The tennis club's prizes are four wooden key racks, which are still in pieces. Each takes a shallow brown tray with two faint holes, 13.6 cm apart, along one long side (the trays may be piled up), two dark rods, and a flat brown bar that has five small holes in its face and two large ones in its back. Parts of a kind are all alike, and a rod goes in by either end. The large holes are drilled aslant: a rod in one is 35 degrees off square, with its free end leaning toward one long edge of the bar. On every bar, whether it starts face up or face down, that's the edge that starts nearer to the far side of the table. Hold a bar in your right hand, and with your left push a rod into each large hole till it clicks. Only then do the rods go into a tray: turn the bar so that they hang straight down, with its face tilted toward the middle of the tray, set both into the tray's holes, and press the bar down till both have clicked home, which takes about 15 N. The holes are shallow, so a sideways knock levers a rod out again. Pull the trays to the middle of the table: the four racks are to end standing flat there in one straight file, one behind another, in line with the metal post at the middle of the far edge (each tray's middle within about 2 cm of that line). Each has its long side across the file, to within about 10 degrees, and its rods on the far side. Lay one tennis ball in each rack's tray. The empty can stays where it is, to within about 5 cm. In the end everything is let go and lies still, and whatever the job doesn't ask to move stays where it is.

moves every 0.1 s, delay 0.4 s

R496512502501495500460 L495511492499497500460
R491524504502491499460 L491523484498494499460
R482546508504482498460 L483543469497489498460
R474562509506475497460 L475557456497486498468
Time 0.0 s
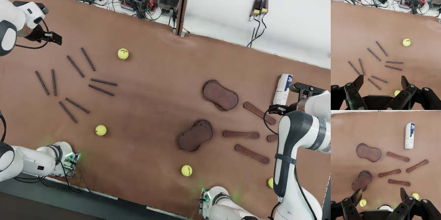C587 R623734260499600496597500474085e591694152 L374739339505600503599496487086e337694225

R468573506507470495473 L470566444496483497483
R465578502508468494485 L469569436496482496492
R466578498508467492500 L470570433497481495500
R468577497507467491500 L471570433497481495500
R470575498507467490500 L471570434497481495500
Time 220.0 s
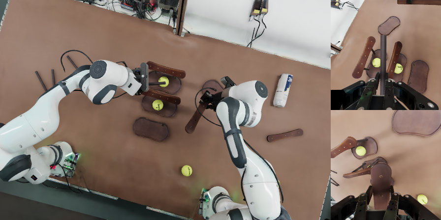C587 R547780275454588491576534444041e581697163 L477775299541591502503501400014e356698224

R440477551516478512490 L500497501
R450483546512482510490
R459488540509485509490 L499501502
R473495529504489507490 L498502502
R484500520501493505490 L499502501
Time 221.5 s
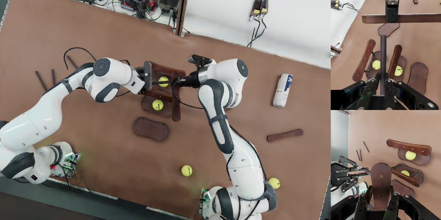C587 R512762297437578496578563502040e575708181 L480773300541591501503500400014e359699226

R500497497
R501499497
R501500497
R501500497
R501500497
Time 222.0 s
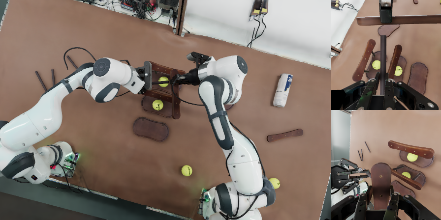C587 R511762299436577495577564503040e574710184 L480773300541591501503500400014e359699226

R501500497
R501500497
R501500497
R501501497
R501501497
R501501497
R501501498
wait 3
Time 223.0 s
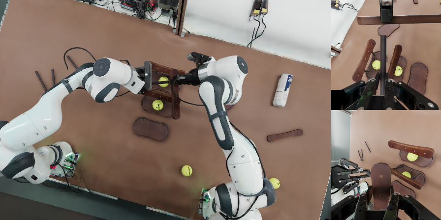C587 R511761299436577495577564503040e574710184 L480773300541591501503500400014e359699226

hold
hold
R500500502 L503495499499500503490
R500500502 L507491499498500506490
R500500502 L512490499497500506490
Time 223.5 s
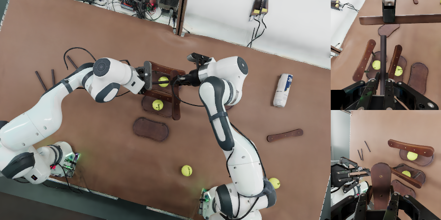C587 R511761298436577495577564502040e575710183 L480773300541591501503500400014e359699226

R500500502 L518492500498501504490
L521497501498501502490
L521502501
L518503501
L516502501
L511500500
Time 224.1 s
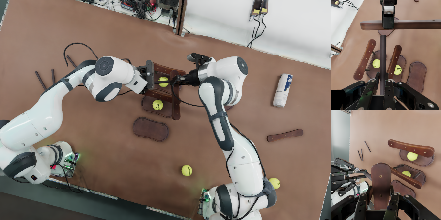C587 R511761298436577495577564502040e575710183 L481770300537593501504500400014e360700227

L508498500
L503495499
L500493499
L499492499
L499490500
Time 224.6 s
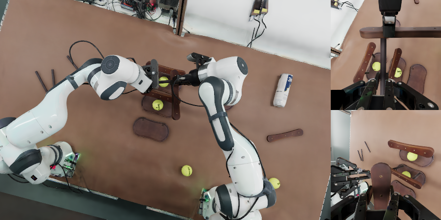C587 R511761298436577495577564502040e574710183 L486770300537593500504499400014e363702229

R501502500 L500491500
R501503500 L502491500
R501503501 L505493500
R501503501 L508495500
R501503501 L508496500
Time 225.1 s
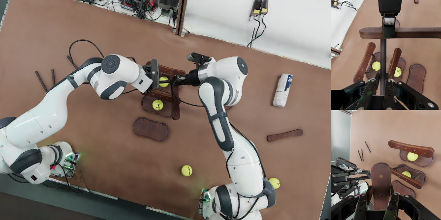C587 R511761298436577496577564503040e574709183 L486769300537593500503499400014e364702230

R501503500 L509498500
R501503500 L509500500
R500503500 L509500500
L508499500
L508498500
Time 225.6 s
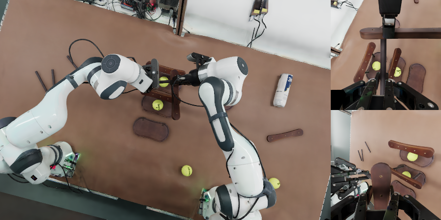C587 R511761298436577496577564503040e574709183 L486768300536593500503499400014e364702230

L507497501
L507497501
L507497500
L506497500
L504498500
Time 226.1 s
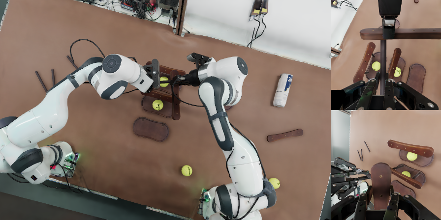C587 R511762298436577495577564502040e574709183 L486769300536593500503498400014e364703230

L502499500
hold
hold
hold
hold
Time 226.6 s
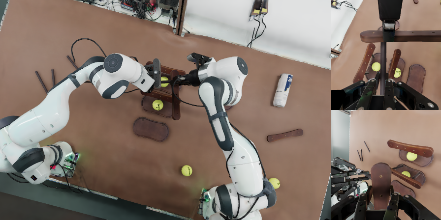C587 R512762298436577495577564502040e575709183 L487768300536593499503498400014e365703231

hold
hold
hold
R498499500
R498499500
hold
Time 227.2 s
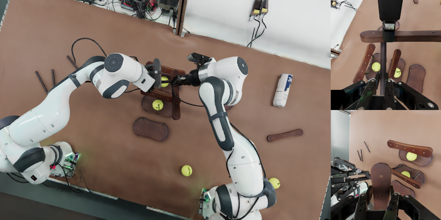C587 R512762298436577495577564502040e575709183 L488768300536593499503498400014e366704231

hold
hold
hold
hold
hold
hold
R490500498500499501490 L509497498500500498490
R482500496499499502490 L517493498501500496490
R482500496 L518493498501500496490
R483499496 L517493498501500496490
R483500496 L517493498501500496490
R483500496 L517493498501500496490
R483500496 L517493498501500496490
R483500496 L517493498501500496490
R483500496 L517493498501500496490
R490499498 L511496499500500497490
R495499499500500501490 L506498499500500499490
R498499500 L503500500
R499499500 L500500499500500500490
R500499500 L497501499
R500499501 L494501499500500501490
R501499501 L492502499
L495501499
L498501499
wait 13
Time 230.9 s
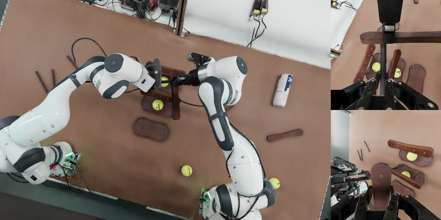C587 R511762298436577495577564503040e575710183 L488768300536593500503498400014e366704231

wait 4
R493499499 L508497499500500499490
R486500497500500501490 L518492499500500497490
R486500497 L518492499
R487500497 L518493499500501497490
R487501497 L519494499500501497490
R488502497 L519495499500501496490
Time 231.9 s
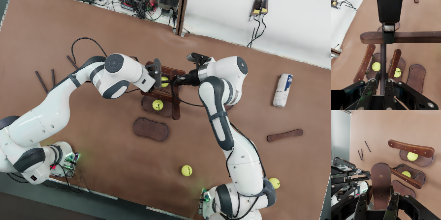C587 R511762298436577495577564503040e575710183 L488768300535594500503499400014e366704231

R487503497500500501514 L519495499500501496490
R486504497500500501505 L520496499500501496490
R482507494500501501506 L517497499500501496490
R478510491 L514498500500501497490
R481512480500501502500 L507503504
